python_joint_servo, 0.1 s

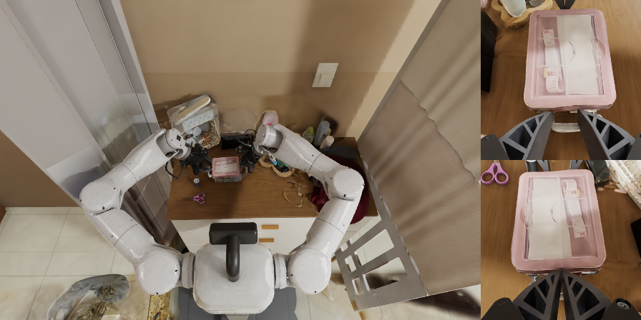R joints 14 -54 -15 -84 49 35 56, 485 -30 87, 8 45 -89, 100 1 9, 0. L joints -18 -40 24 -87 -52 21 -57, 482 120 76, 9 -54 -84, -100 -3 -9, 35. Camera -160 -17 1104, 55 0 -83, 0 -100 0
right.servo_j([0.238, -0.947, -0.268, -1.463, 0.852, 0.604, 0.984])
right.gripper.move(0.000)
left.servo_j([-0.320, -0.703, 0.416, -1.516, -0.914, 0.365, -1.000])
left.gripper.move(0.035)

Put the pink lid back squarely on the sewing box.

right.servo_j([0.231, -0.951, -0.268, -1.452, 0.851, 0.585, 0.991])
left.servo_j([-0.311, -0.720, 0.409, -1.503, -0.920, 0.354, -0.998])
left.gripper.move(0.036)
